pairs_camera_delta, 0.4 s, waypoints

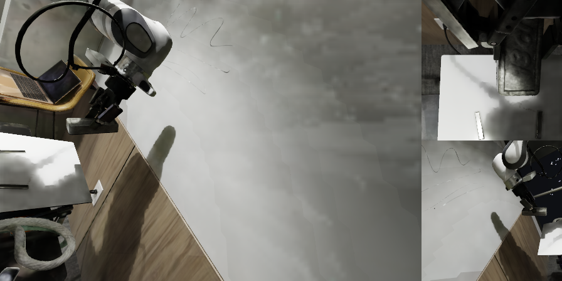R -361 -58 515, -65 76 2, 64 56 -53, 50. Camera 513, 55 -80 -24

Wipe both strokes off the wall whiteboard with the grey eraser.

position x=+67 y=-106 z=-23 rotation rx=+14.1 ry=+10.4 rz=-14.7 grip=-40
